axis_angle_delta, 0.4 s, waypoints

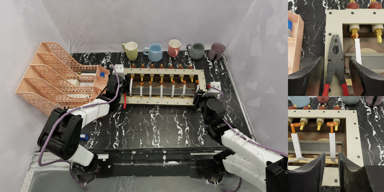R 332 -230 156, 99 0 -16, -1 -100 -3, 24. L 421 175 122, 92 -4 -40, -4 -100 1, 45. Camera -94 31 847, 51 2 -86, 1 -100 -2

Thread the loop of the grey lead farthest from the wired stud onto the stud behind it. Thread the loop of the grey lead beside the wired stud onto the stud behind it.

right rotation: 0.31 -0.78 0.54 0.2; gripper: 2.4
left position: -0.4 0.1 -0.7; rotation: 0.40 0.92 0.00 1.9; gripper: 4.8
